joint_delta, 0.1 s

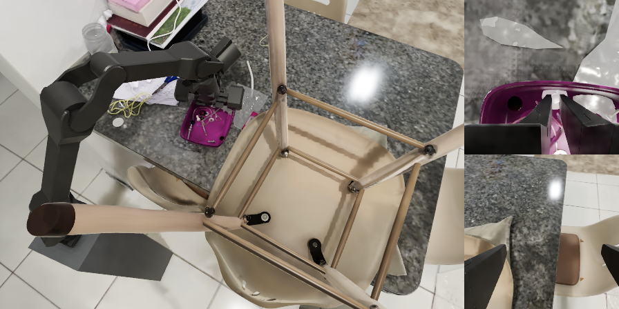R joints 1 69 74 -46 0 0, 348 -391 277, 76 2 -65, 2 -100 0, 86. L joints -25 129 100 -45 -11 -33, 465 223 20, 33 6 -94, 18 -98 1, 6. Camera 21 -10 648, 43 17 -89, 36 -93 0

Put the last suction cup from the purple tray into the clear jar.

L508473532446496501497
